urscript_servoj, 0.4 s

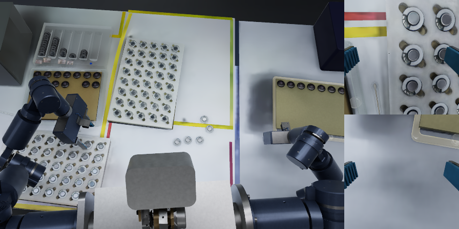R joints 120 -68 61 133 33 -129 -130, 308 -429 56, 29 0 -96, -2 -100 0, 91. L joints -124 -79 126 -106 -55 120 41, 365 285 43, -20 -24 -95, -97 19 16, 91. Camera -47 -12 1155, 40 -2 -92, -6 -100 0
servoj([2.0924, -1.1877, 1.0629, 2.3129, 0.5791, -2.2460, -2.2773]) # right
rq_move(1) # right
servoj([-2.1605, -1.3771, 2.2069, -1.8457, -0.9571, 2.0878, 0.7123]) # left
rq_move(2) # left

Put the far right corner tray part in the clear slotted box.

servoj([2.0841, -1.1826, 1.0653, 2.3126, 0.5749, -2.2389, -2.2817]) # right
servoj([-2.2415, -1.3961, 2.2583, -1.7038, -1.1461, 2.0513, 1.0766]) # left
rq_move(1) # left
